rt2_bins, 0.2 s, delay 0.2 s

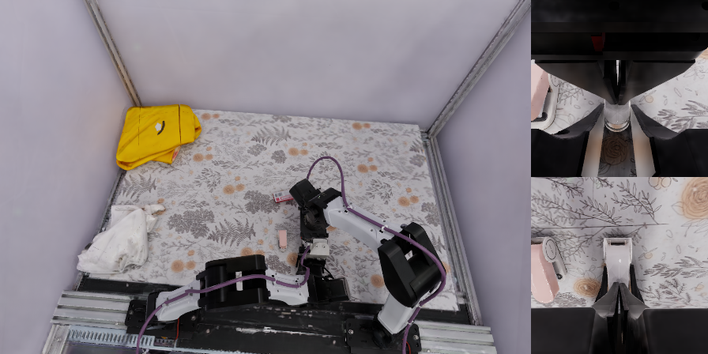R 247 -99 48, 16 1 -99, 4 -100 0, 3. L 233 -99 18, 97 4 -24, 4 -100 -1, 27. Camera -106 25 987, 52 3 -86, 8 -100 2

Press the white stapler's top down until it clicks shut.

0 133 128 139 127 130 127 245 128 128 128 128 128 128 214
